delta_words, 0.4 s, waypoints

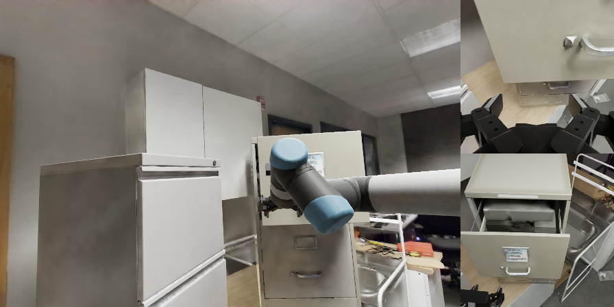R 154 124 696, 11 57 81, 99 0 -13, 85. Camera 616, 0 -10 100, 100 5 0

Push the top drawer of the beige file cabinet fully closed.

R right 2 away 25 tipaway 0 close 67
